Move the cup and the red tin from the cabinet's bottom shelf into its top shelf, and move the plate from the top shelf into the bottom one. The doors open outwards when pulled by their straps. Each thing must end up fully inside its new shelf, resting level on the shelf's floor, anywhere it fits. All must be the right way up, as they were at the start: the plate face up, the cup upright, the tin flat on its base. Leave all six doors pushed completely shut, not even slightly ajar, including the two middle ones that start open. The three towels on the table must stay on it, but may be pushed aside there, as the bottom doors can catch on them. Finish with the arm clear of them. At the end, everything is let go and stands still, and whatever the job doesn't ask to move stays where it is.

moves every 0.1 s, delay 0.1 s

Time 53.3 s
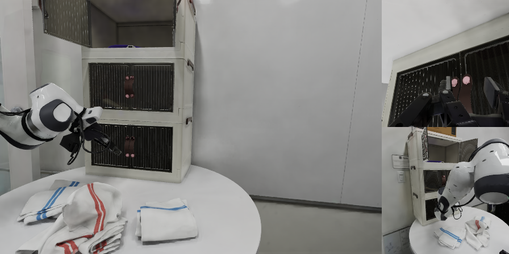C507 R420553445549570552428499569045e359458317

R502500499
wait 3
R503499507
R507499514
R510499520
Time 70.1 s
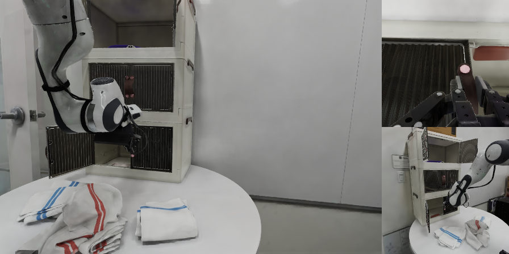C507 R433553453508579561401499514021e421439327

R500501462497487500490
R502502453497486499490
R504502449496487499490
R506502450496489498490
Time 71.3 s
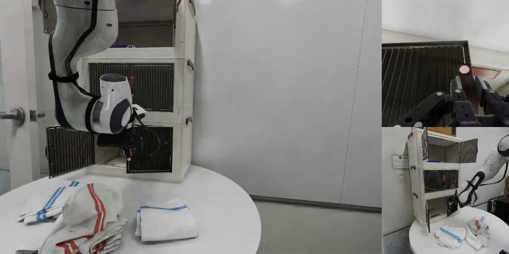C507 R434553439494580559400499491021e439433318

R510501469497497499490
R510501472497499499490
R509501475497500499490
R508501477497501498490
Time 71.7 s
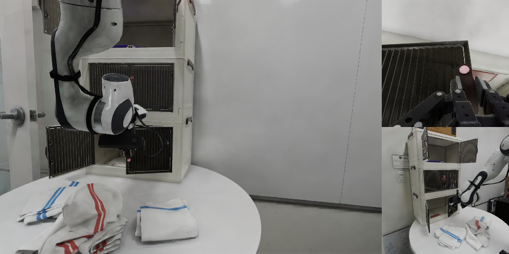C507 R435553436492580559401499488021e442433316

R508501478497501498490
R508501479497501498490
R507501480497501499490
R506501484
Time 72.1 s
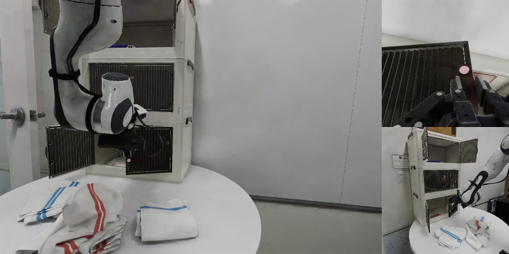C507 R435553434492581558401499488021e442431316

R505501489
R503501495
hold
R500501503
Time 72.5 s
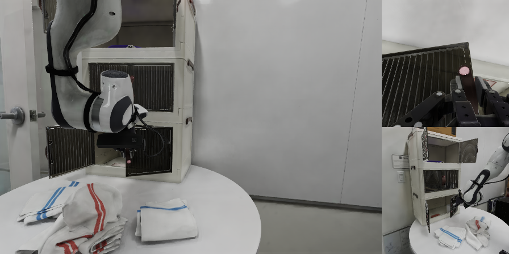C507 R437553430493582556401500488021e442429314

R499501504
R499501505
R499501505
R499501505
R499501505
R499501505
R499501505
R499501505
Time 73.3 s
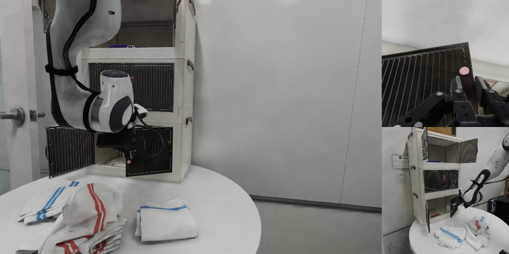C507 R437553430493582556401500489021e442429314

R499501504501500500520
R499501504501500500520
R500493492501501500520
R496487479501501500511
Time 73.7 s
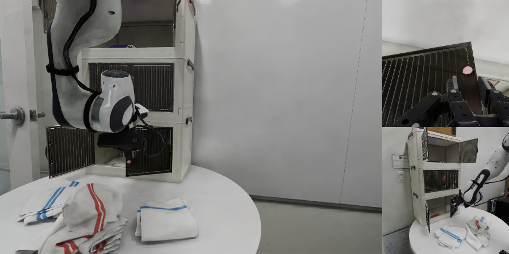C507 R439552430495582557400500491039e441428314

R485471476500507500500
R477455474499514500500
R463442485498516500487
R450434496499516500487
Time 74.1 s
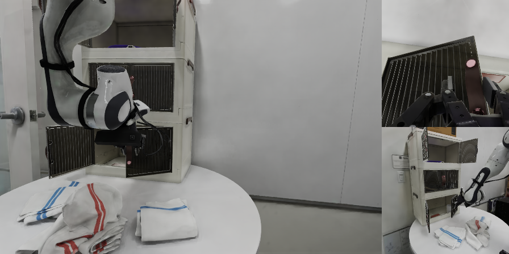C507 R439545428501581559400500502037e432422312

R443436505498514501477
R445446508497513501486
R465469516496509501480
R484489525496505501491
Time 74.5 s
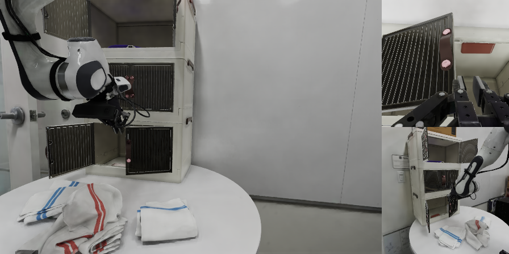C507 R424525434509580560401500515014e414412310

R499505524496503501493
R510515531496501500494
R511520537497501500493
R506521535497500500495
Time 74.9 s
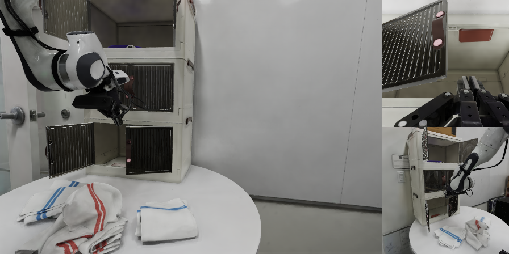C507 R427523442511580559402500518000e410414312

R499519526497499501500
R494516515497498501500
R506515503497498501500
R519514495497498501500
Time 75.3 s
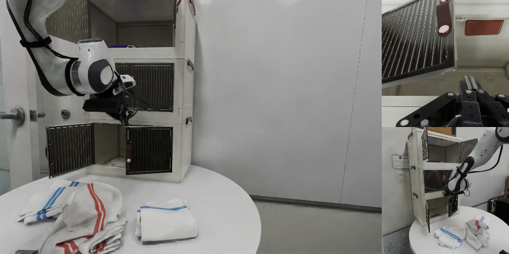C507 R429526449512580559402501519000e412419316

R521513493497498501500
R523513486497498501500
R519514480497497501500
R509514467496497502500
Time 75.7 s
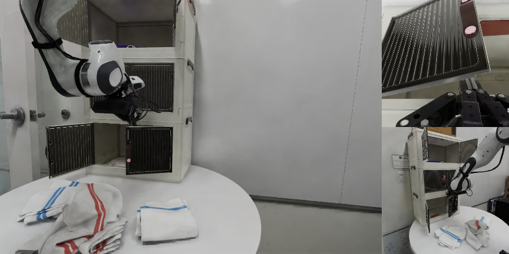C507 R440527446513581558402501521000e416419315

R501513455495498502500
R494509453496499501500
R495505448495500501500
R500502446495501501500
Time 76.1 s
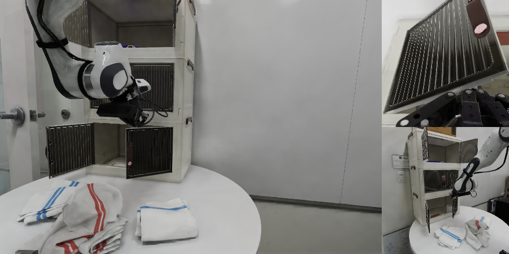C507 R445530438513582556403500523000e420416313

R505501446495502502500
R514501447495503502500
R520502449495504502500
R522502451495504502500
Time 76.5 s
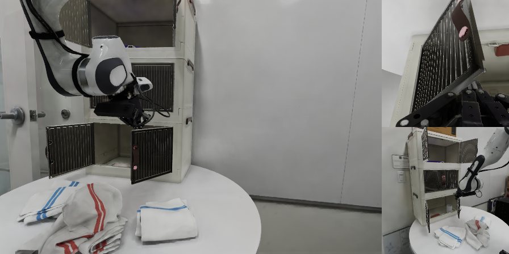C507 R452530427515584552404500528000e421411308

R512502462496502501500
R513502466496502501500
R516502469497503501500
R522503469497504501500
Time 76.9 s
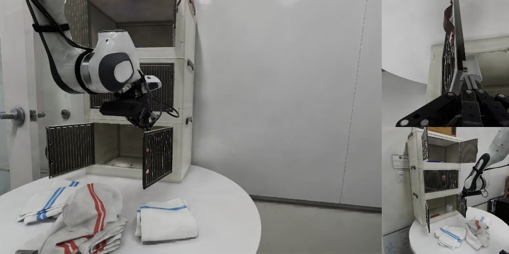C507 R461530419518585550406500534000e424409304

R519503472497503501500
R518503477497502501500
R513503481497501501500
R510503484497500501500
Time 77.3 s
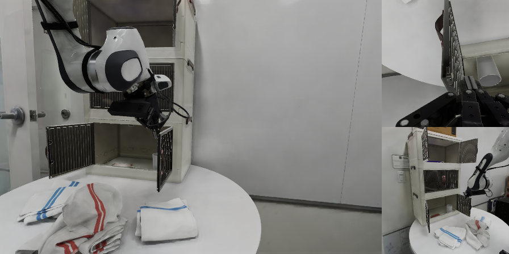C507 R471530414521585548409500541000e426408302

R506503487497500501500
R503504489497499501500
R500504491497499501500
R499504492497499501500
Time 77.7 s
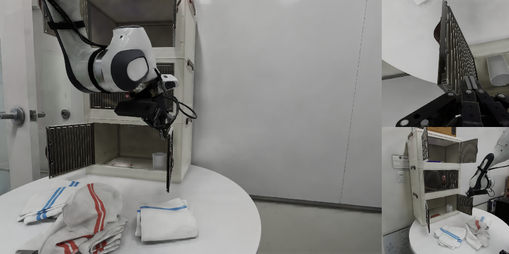C507 R476530412523585547410500543000e428408302

R499504493497499501500
R499504493497499501500
R500504494497499501500
R498504494497498502500
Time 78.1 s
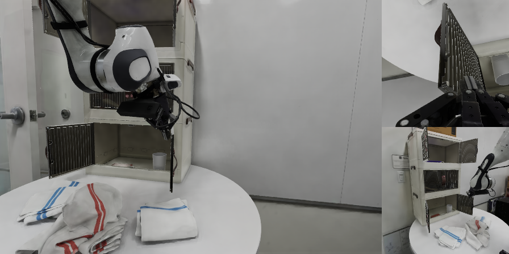C507 R479529411524585547411500545000e428408301

R495504495497498502500
R492505496497497502500
R489505497497497502500
R487505498497496502500
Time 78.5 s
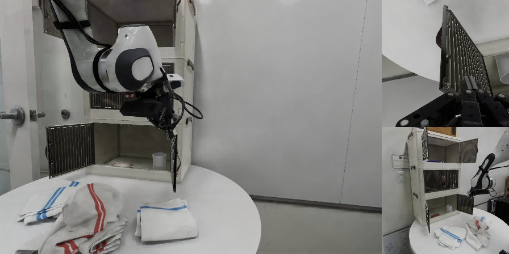C507 R481529410524585547411500546000e429408301

R487505498497496502500
R489504498497497501500
R494502498
R497500498
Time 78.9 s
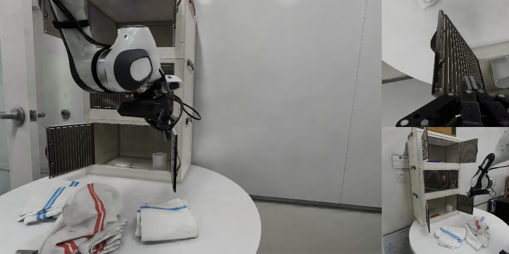C507 R478531410521586545410500543000e429408301

R499499499
hold
hold
hold
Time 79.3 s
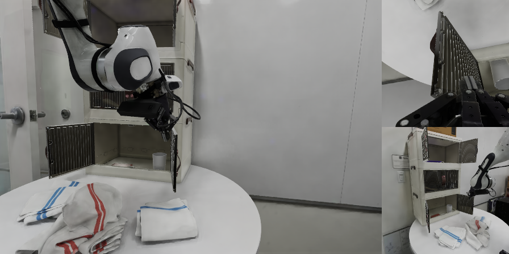C507 R478530410521587545410500543000e429408301

hold
hold
hold
hold
hold
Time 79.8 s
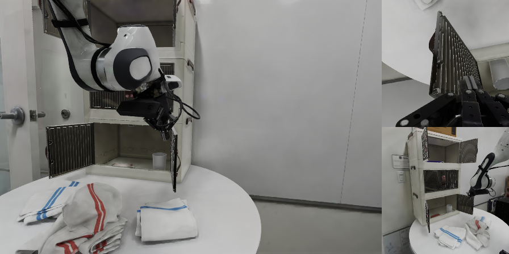C507 R477530410521587545410500543000e429408301

hold
hold
hold
hold
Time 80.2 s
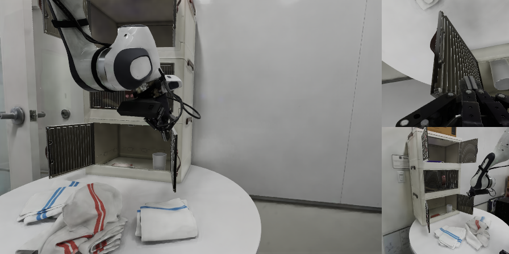C507 R478530410522587545410500543000e429408301

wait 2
R486504507503497500500
R474507514505494499500
R462511521507491499500
R468511519506492499500
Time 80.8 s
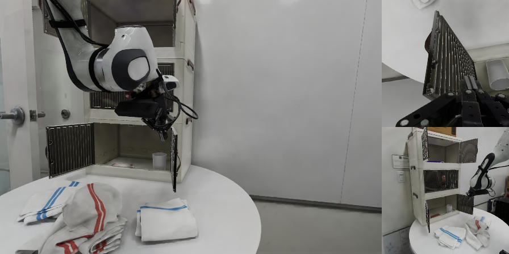C507 R472531412520586547408500539000e428408302

R468513521506491498500
R469514523507491497500
R465514526508489497500
R472513522507491498500
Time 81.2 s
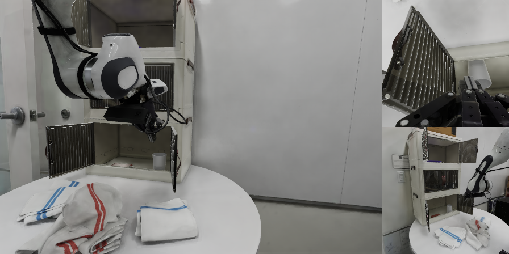C507 R462534417517583553405499532000e428410304

R471514523506491498500
R471513525506492498500
R466514529507491497500
R473512526506493498500
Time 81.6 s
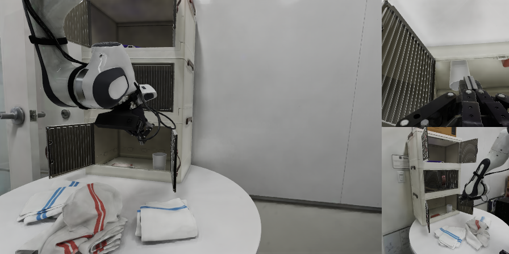C507 R452537421513581557403499524000e426413308

R472514527505493498500
R472515528505494498500
R468516531505493498500
R476514526505495498500
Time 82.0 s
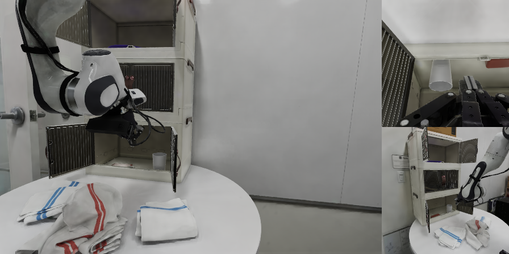C507 R441540426510580559402499518000e423417312

R475515527504495498500
R474516527504496498500
R470517530504495498500
R476515526504497499500
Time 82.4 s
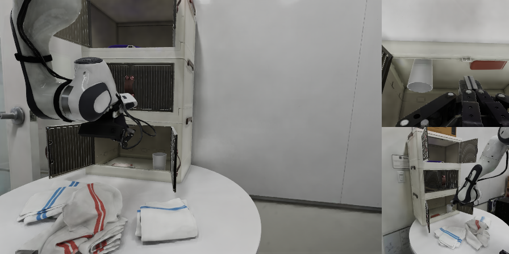C507 R431544431507580560401499512000e420421316

R475516527505497499500
R474517528505497499500
R470519530505496499500
R477516526504497499500
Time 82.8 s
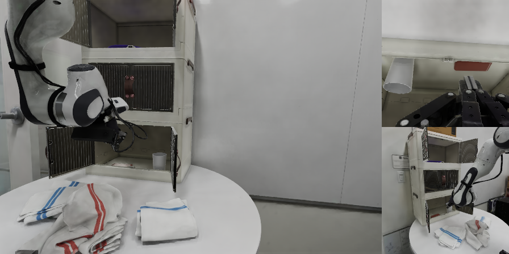C507 R421548436504579561400499507000e416425320

R477518529504498499500
R477520531504498499500
R474522534504497499500
R476528539504497499500
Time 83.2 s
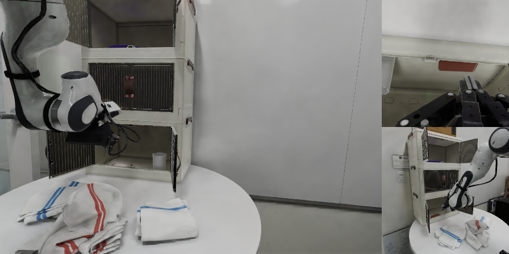C507 R412551442502578562400499503000e412431324

R481532544503497499500
R488532543502498499500
R493534545
R494535547502499500500
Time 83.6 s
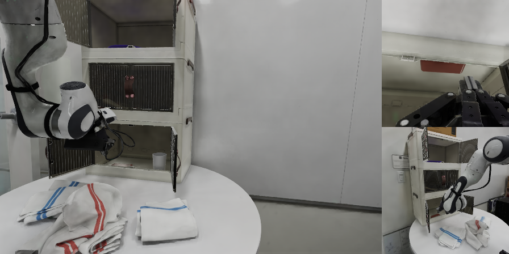C507 R406558450500578563400500500000e408441329

R495532544
R499536543503499500500
R502540542503500500500
R504533533503500500500
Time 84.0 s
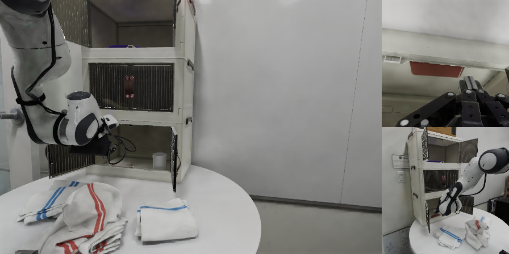C507 R404566459499578562400500499000e407452332

R504524525503500500500
R504522522503503500500
R505522523503506500500
R505521523503513500500
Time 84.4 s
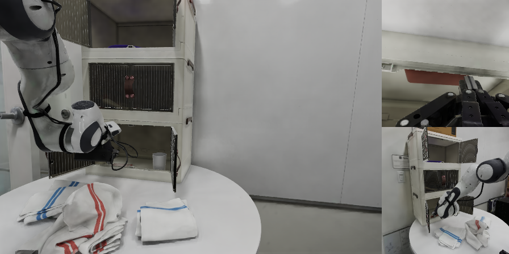C507 R405572464501578563400500501000e405463333

R503521522503518500500
R499519520504521500500
R495516519505522500500
R495514515505516501500
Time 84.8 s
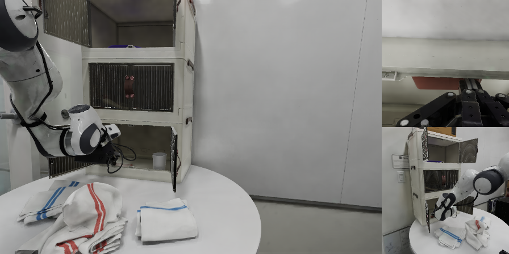C507 R407575468514577562402502520000e396470333

R496515511504509501500
R500515507503504502500
R506515504501503502500
R507508502501502502500
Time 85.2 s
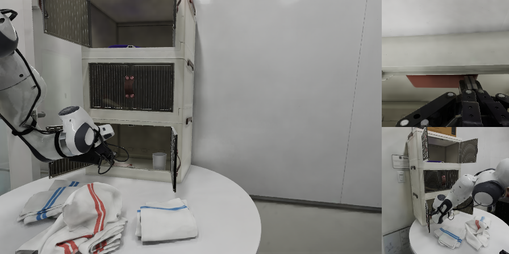C507 R405574471519575563404502527000e390476332

R506502501
R504495500502501501500
R504488500
R503488500
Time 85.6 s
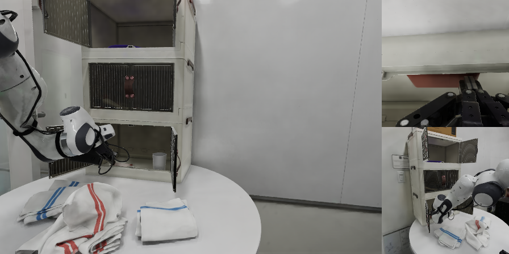C507 R406574471519575563404501528000e390476332

R501490499
R501485485501494501500
R501481472500487501500
R499475460499481501500
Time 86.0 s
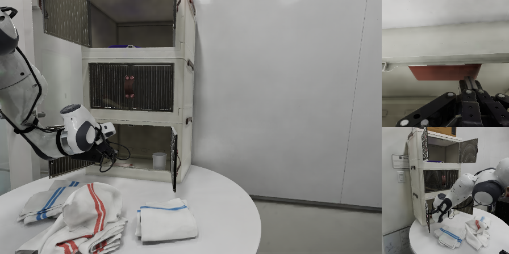C507 R407571470518574565403501525000e392471332

R498469453498478501500
R495470461498483501500
R491475471498488501500
R487483479499492500500
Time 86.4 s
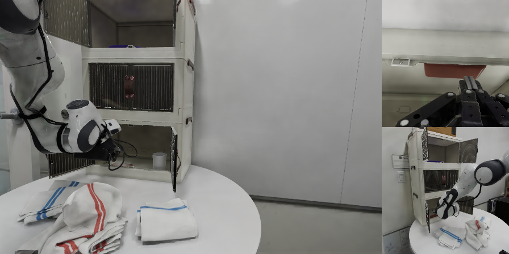C507 R410566462508575565401500511000e401458333

R484491485500494500500
R486495488501495500500
R490496491501496500500
R495496493
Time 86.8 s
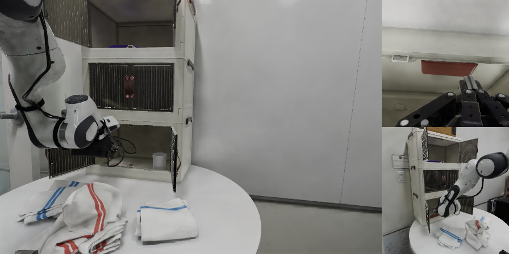C507 R406565460505576565400500507000e403453332

R500496496
R502497499
R503498500
hold
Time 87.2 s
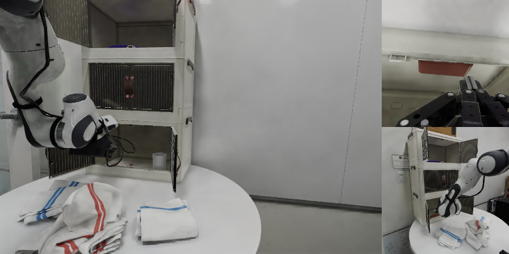C507 R406563458504575565400500506000e403451332

R499502501
R499502502
R499502502
R499502502
R500502502
